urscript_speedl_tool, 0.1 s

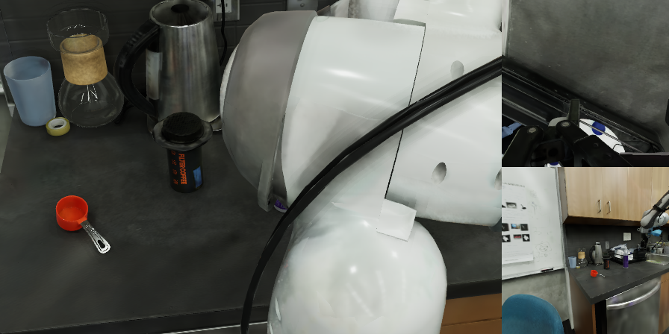R 226 648 807, 15 97 21, -89 22 -40, 76. Camera 831, 0 65 76, 100 0 0

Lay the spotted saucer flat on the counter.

speedl(in_tool([-0.169, -0.104, -0.004, -0.04, -0.22, -1.49]), a=5)
rq_move(82)
